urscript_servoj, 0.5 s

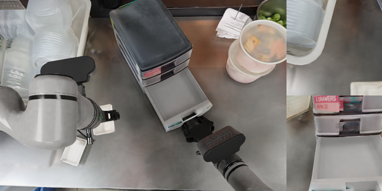R joints -17 104 -132 -123 -177 -39 195, 330 -101 25, 72 38 -59, 47 -88 0, 33. L joints -72 -74 124 114 99 101 -278, 303 141 127, 22 4 -98, 20 -98 0, 55. Camera 147 -3 713, 36 6 -93, 3 -100 -5
servoj([-0.2893, 1.8172, -2.3009, -2.1516, -3.0926, -0.6860, 3.4050]) # right
rq_move(121) # right
servoj([-1.2562, -1.2838, 2.1555, 1.9883, 1.7273, 1.7587, -4.8605]) # left
rq_move(29) # left

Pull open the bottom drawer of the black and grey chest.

servoj([-0.3471, 1.8409, -2.2706, -2.1562, -3.0269, -0.6702, 3.3000]) # right
rq_move(95) # right
rq_move(77) # left
